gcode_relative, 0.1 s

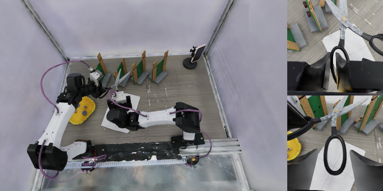R 243 82 193, 97 14 -19, 13 -99 -6, 69. L 309 166 218, 54 -65 -53, -76 -65 2, 10. Camera -154 -35 977, 46 -3 -89, -11 -99 -2

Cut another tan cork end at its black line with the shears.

T1 G91 G1 X0.1 Y-1.7 Z-0.5 A0.0 B0.0 C0.0 S69.9
T2 G91 G1 X-0.2 Y-1.4 Z-0.7 A-0.2 B0.1 C-0.3 S0.0
